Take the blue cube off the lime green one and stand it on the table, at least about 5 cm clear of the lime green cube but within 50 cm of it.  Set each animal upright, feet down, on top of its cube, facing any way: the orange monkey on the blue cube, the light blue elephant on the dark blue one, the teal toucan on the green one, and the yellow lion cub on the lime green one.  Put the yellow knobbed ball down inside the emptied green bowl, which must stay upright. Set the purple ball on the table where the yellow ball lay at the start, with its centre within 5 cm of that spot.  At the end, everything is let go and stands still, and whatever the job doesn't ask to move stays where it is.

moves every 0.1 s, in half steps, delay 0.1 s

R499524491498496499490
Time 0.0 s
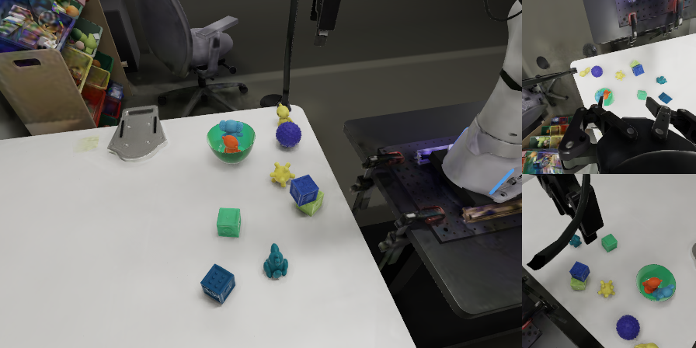C548 R527571405495599513498513401087e646479381

R502550481499492497490
R501574472497488497493
R501590466497484497500
R500580470497484497500
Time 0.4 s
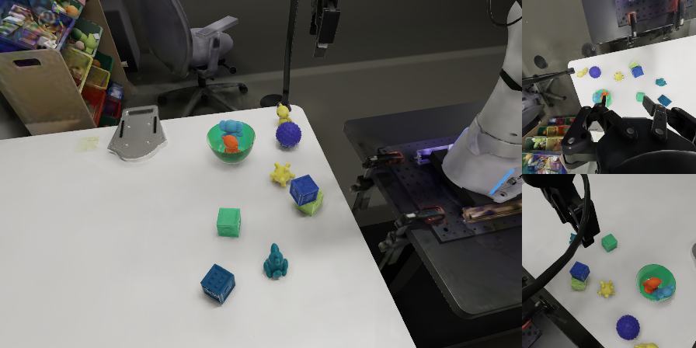C548 R527578403495599512500512401077e644478382

R500582470496482498500
R498582469494482498500
R499586467494480498500
R500590465494482498500
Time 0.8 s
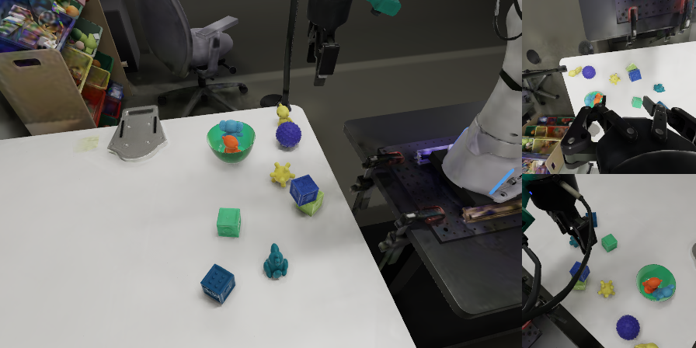C548 R527591398496599511508511401077e639477382

R500594465493482497500
R500594465493482497500
R499566476494486498500
R499566478494486498500
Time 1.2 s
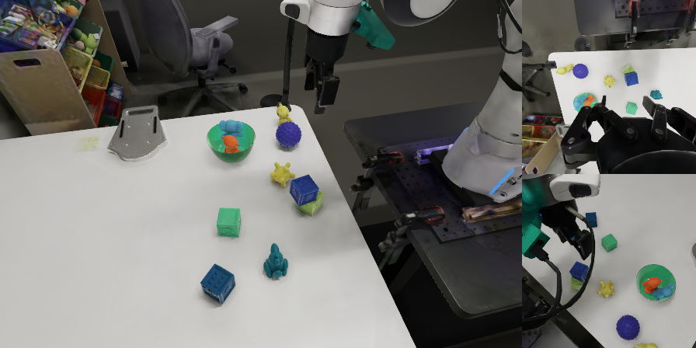C548 R528604393497600509516510402077e630477382

R498570475494486498500
R497582471493484497500
R499564478493488497500
R498570480494486498500
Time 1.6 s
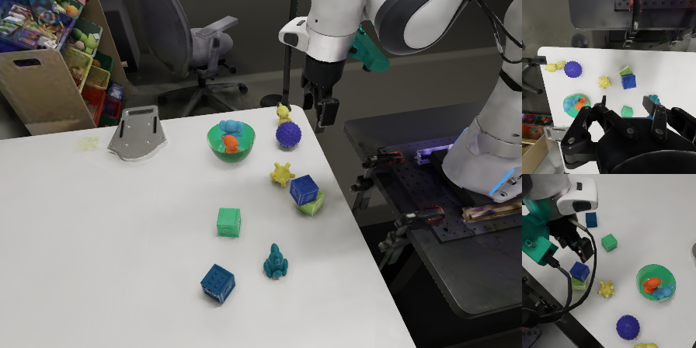C548 R528615390497600507523508403077e622477381

R496574479494486498500
R498586475494484498500
R500566480494488498500
R499572482494486498500
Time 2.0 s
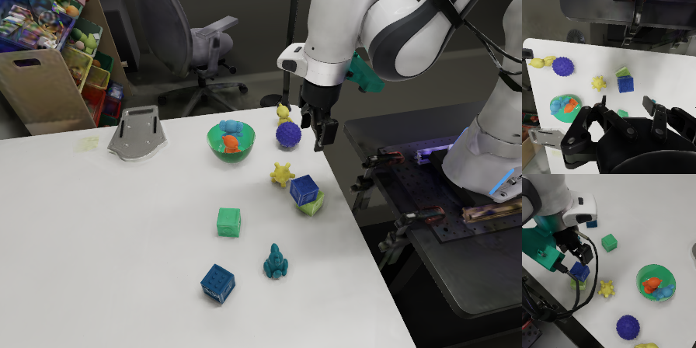C548 R528625386498600505529506404077e611478380

R496576483494486498500
R495580481496484498500
R496568483496488498500
R494562484496488498500
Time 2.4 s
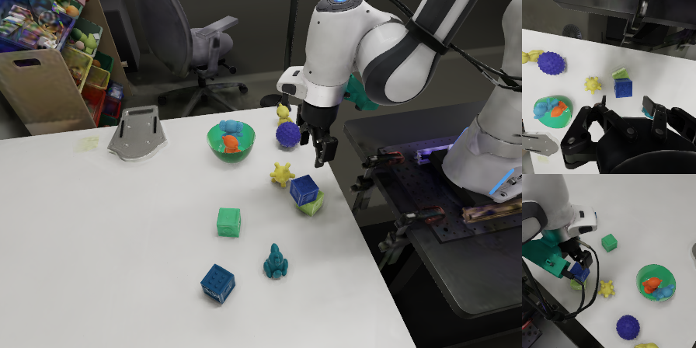C548 R529636384499600503535503406077e600481379

R489552489496490498500
R486546492498490499500
R486540496498492499500
R487534499498492499500
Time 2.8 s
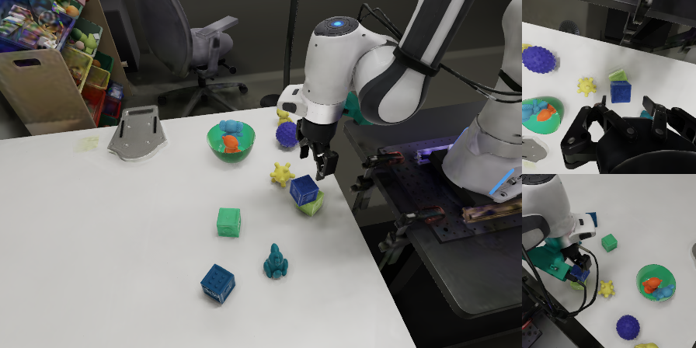C548 R529644382500600502539502408077e592484377

R487528501497494501500
R487524501
R488522502497496501500
R488522502
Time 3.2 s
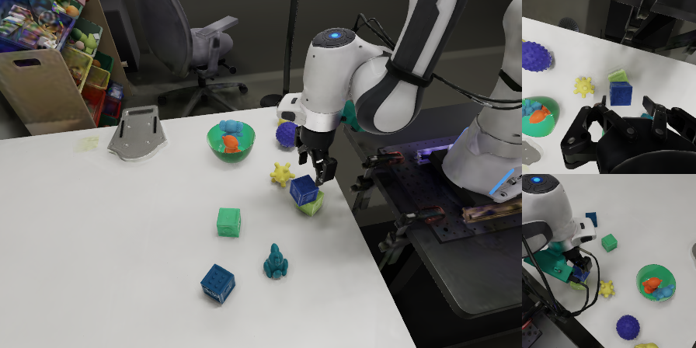C548 R529648381500600502541501409077e587487377

R488520502498494499500
R488514502
R488510502
R488504502
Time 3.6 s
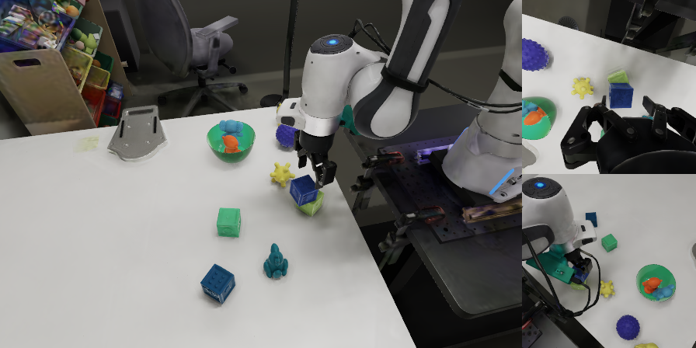C548 R529651381501600501543501410077e585488377

R488502502
R488500502
R488500502
R490500502
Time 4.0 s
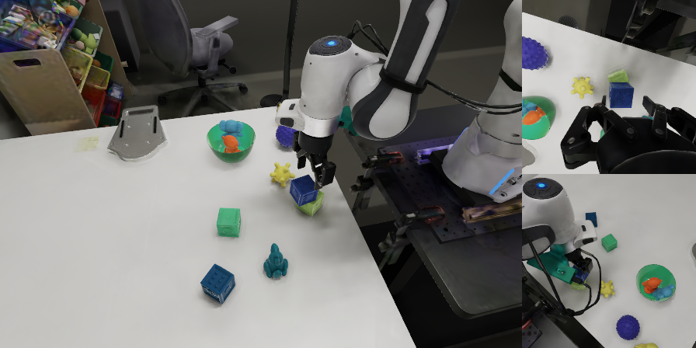C548 R529651381501600501543501410077e584489377

R495502502
hold
hold
hold
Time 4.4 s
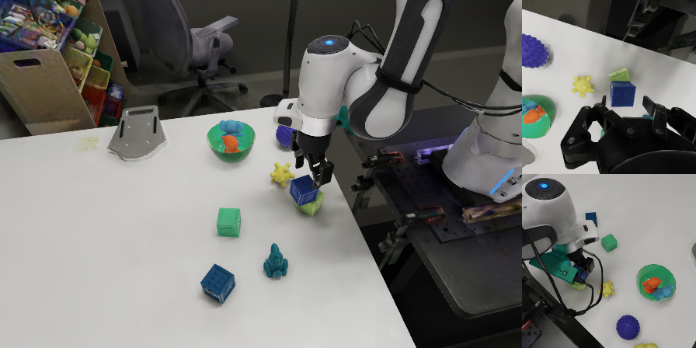C548 R528651381500600501544501410077e583489377

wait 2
R496516498499504502500
R494530498
R494534498500506500500
R496538498
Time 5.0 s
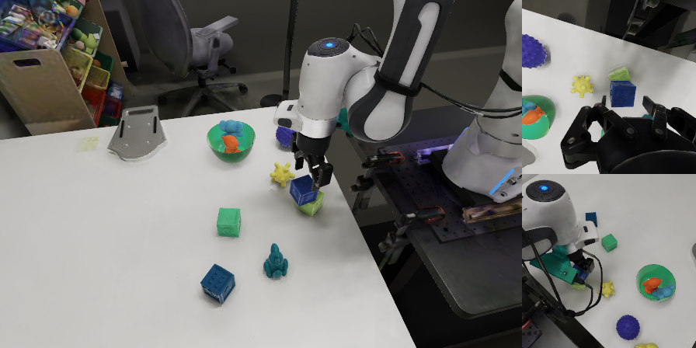C548 R527652381500600500543500410077e582490377

R496538500
R496534500
R496530498
R496526498
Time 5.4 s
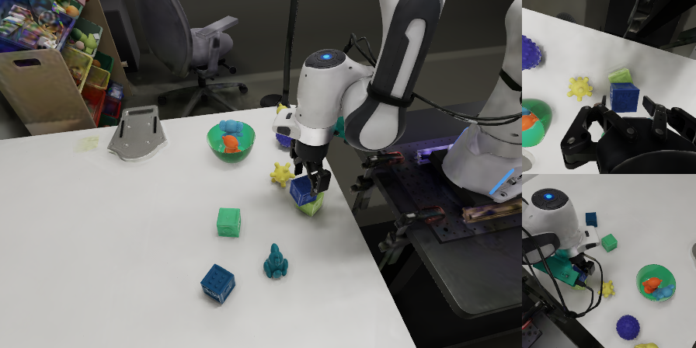C548 R527658381500600500542500409077e577494377

R496522498
R496522498
R498516499
R498510499
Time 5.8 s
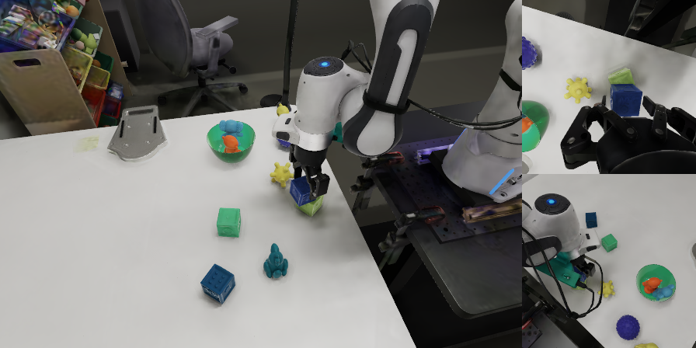C548 R527661381500600501542500409077e574496377

R498504499
hold
hold
R500498500502502501460
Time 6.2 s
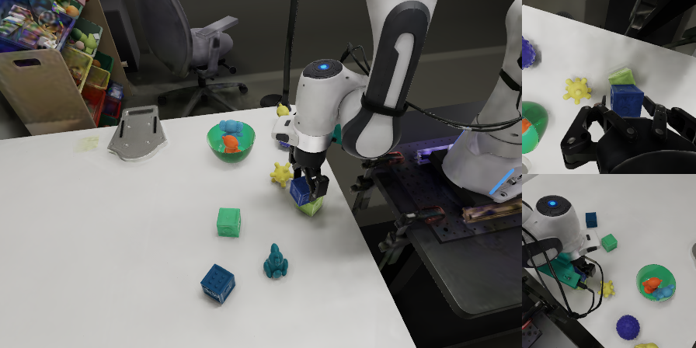C548 R527662381500600501542500409077e573497377

R500498500502502501460
R501496498500502500460
R503496499500500500460
R503496499500500500460
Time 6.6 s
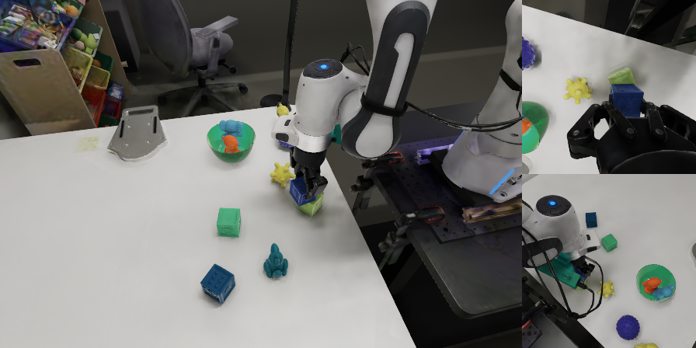C548 R527662381500600501541501409050e573497377

R503496499500500500460
R503496499500500500460
R503496499500500500460
R503496499
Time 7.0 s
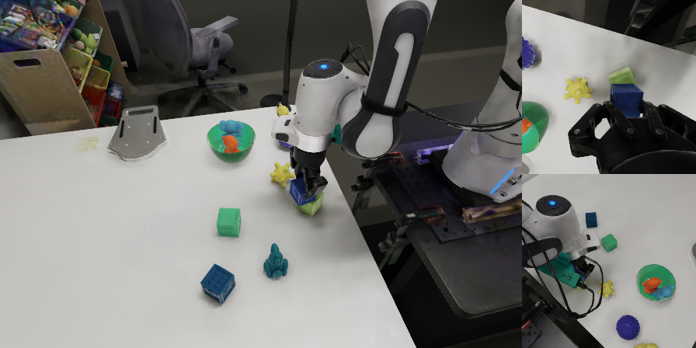C548 R527662381500600500541501409048e573497377

R503496499
R503496499
R503496499
R503496499
R503496499
R504498500
R503498499
R502498501
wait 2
R497482503
R490466502
R467458510501500498490
R449454517502500494490
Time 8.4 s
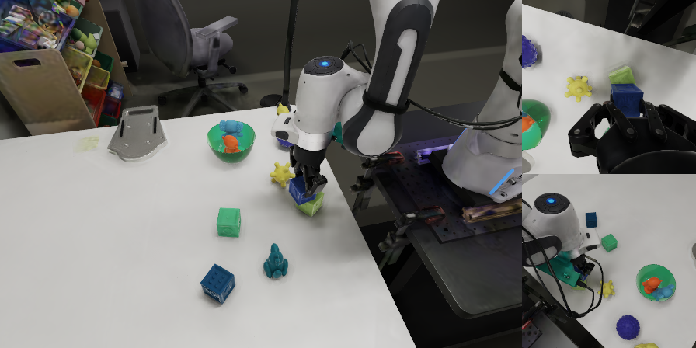C548 R526660381499600500541501409048e574496377

R426468525502500494490
R409486531502500494490
R409504529501500494490
R409524531501500492490
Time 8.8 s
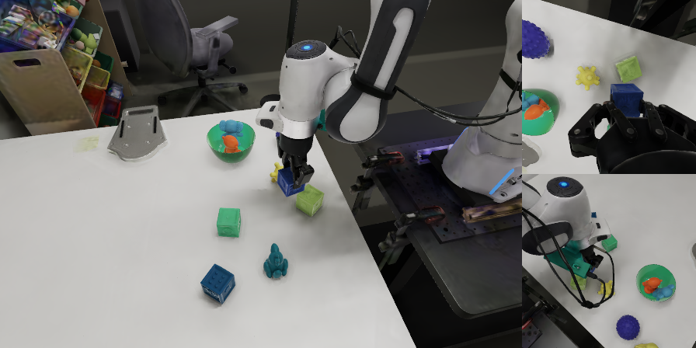C548 R517653383500600501541501409048e577494378

R405542534501498492490
R403552533501496492490
R402562532501496492490
R402568532501496492490
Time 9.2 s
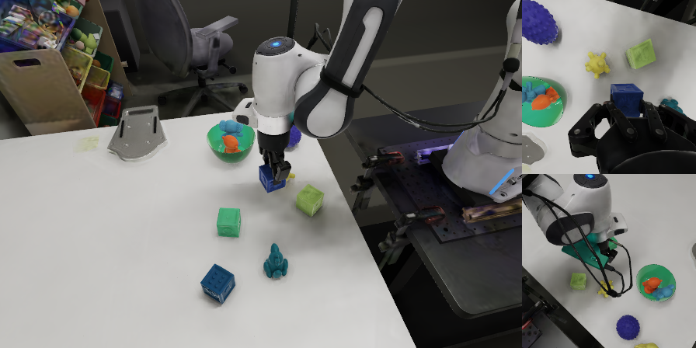C548 R505654386501600501539500408048e572498379

R414566529501496492490
R415570527499494491490
R420570525499494491490
R432564521499494493490
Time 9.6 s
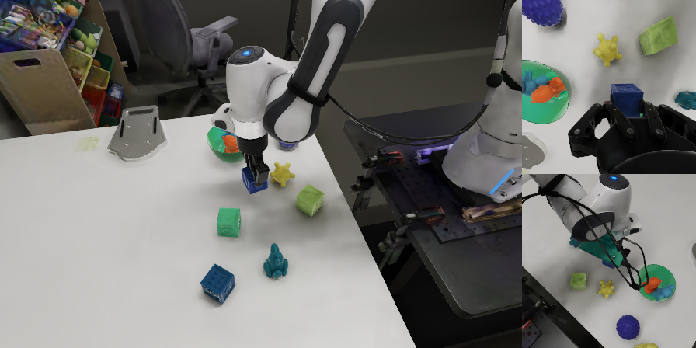C548 R493660389504600501539500408048e564506380

R440564518499494493490
R451562514498494495490
R457558510498494495490
R465554507498494495490
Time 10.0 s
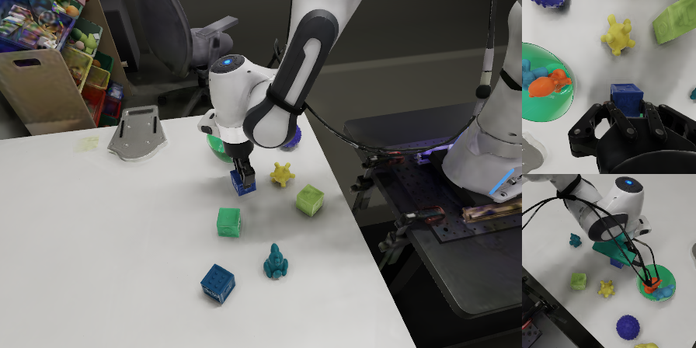C548 R486665392505600502539500408048e559513381

R474552504498494495490
R480548502498494495490
R486546503498494495490
R488546502498494495490
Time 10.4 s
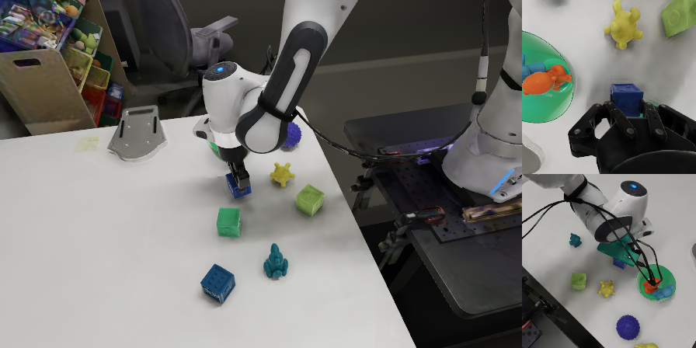C548 R483669393505600502539500408048e556517382

R490546502497494497490
R491544501499494497490
R491538501499494497490
R491532501499494497490
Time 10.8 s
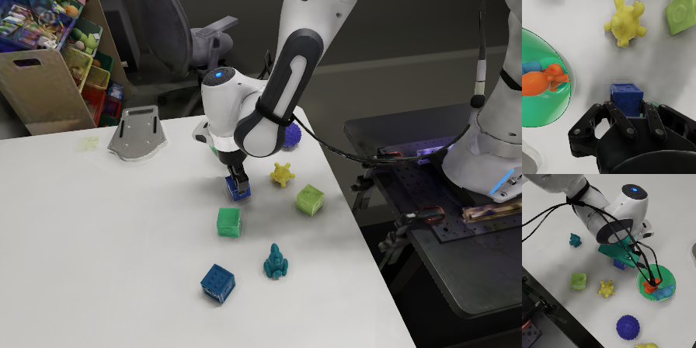C548 R483672393506600502539499408048e555520382

R491528501
R491526501
R494526499
R494526499
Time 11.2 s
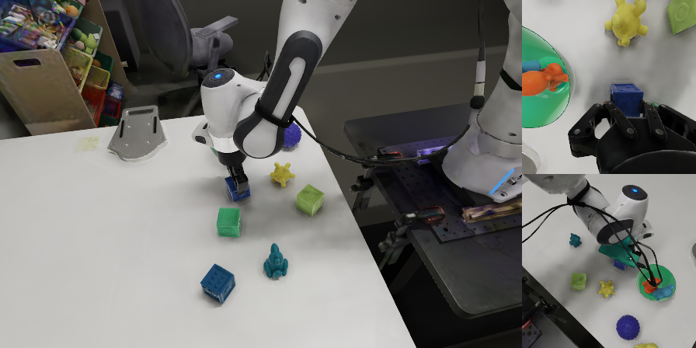C548 R482673393506600502539499408048e555521382

R496524500
R496518500
R497508501
R497508501
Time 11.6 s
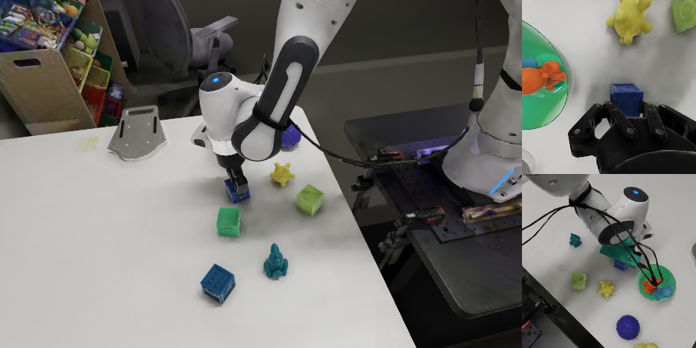C548 R482675393507600502541499409048e554522382

R497510501
R497510501
R497508501499500502529
R497506501499500502529
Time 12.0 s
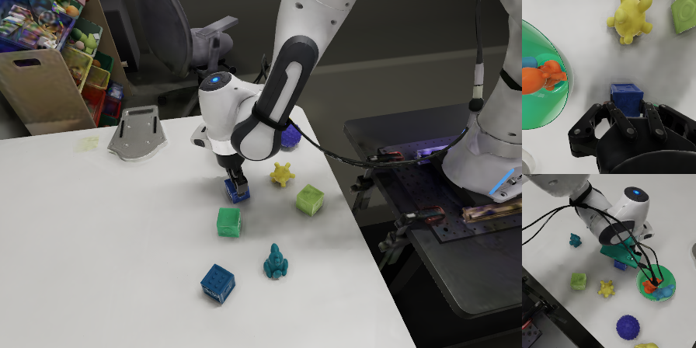C548 R482675393507600502541499409048e554523382

R497506501499500502529
R497506501499500502521
R498502499499500502512
hold
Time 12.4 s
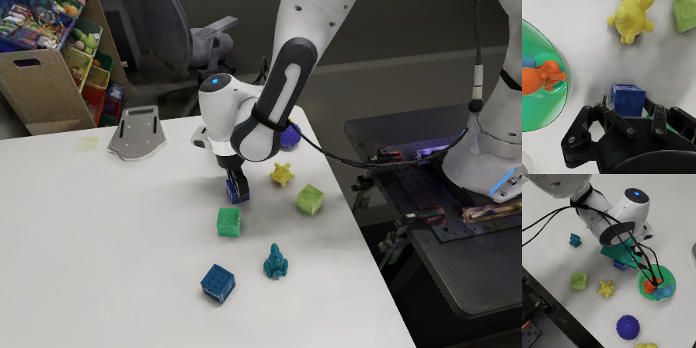C548 R482676393508600502542498409076e553523382

hold
hold
R496470498
R496442498
R496414505502514496500
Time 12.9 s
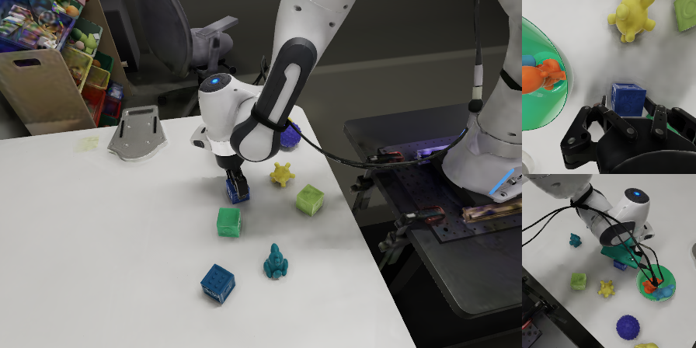C548 R481675393507600501542499409077e554523382

R502390512504526491500
R507390525508540486500
R506400537511548485500
R504420547513554484500
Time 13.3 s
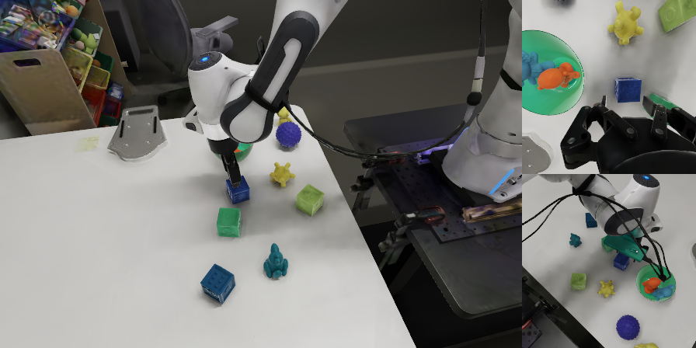C548 R478663396509600502532499405077e557517382

R500440552514556482500
R495456559516556483500
R491468561515556485500
R486480564517556486500
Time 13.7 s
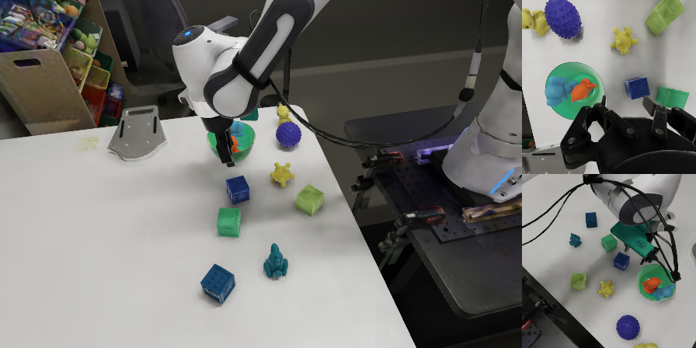C548 R478653406517598506507505400077e558515382

R481490564517556486500
R479498565519556486500
R475502563521556487500
R475506563521556487500
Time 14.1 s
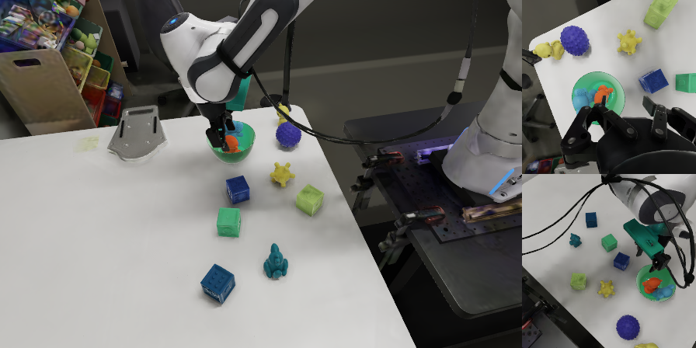C548 R476650418525596509482513403077e555520384

R473508563523556488500
R471510564523554488500
R470512565524554490500
R470514561523550492500
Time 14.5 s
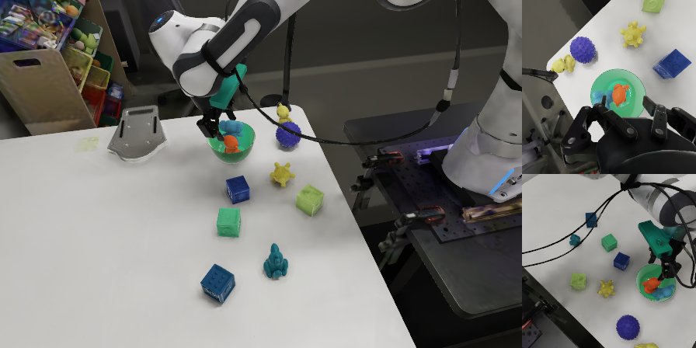C548 R475651429533594512459526412077e551529386

R473516554520546493500
R474514541518538493500
R477510523511528494500
R477508514510524496500
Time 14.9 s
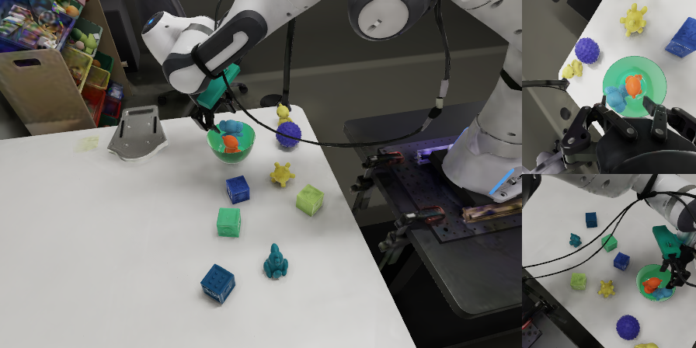C548 R473652439539591515444536425077e548541390

R479506508510520498500
R482504507510520498500
R484504506507518499500
R487504505507518499500
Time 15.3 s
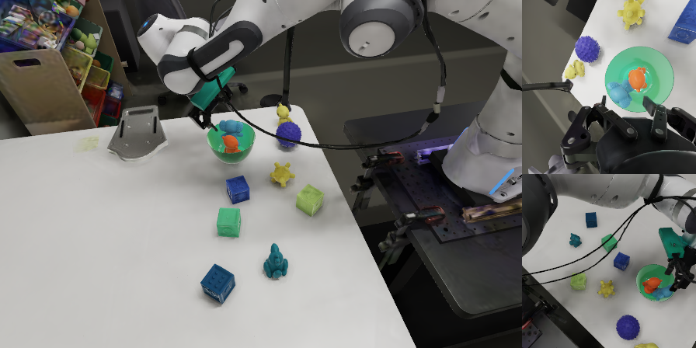C548 R471654443541590516439540432077e547549393

R487504505507518499500
R487502505507516499500
R487502499505514498500
R488502493503510499500e503556514
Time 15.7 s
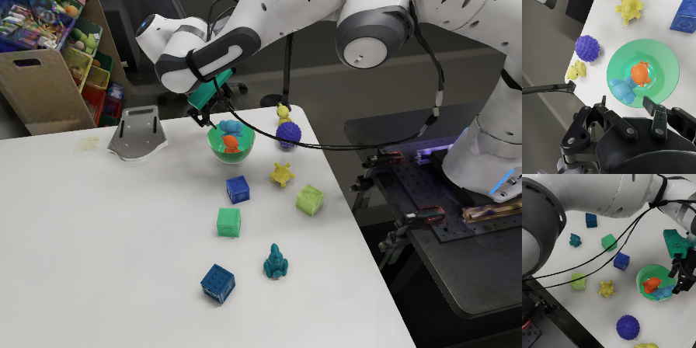C548 R470654446543589516435543437077e547555395

R490502487502508501500
R492500483
R493498482e501520498
R493496482e501518498
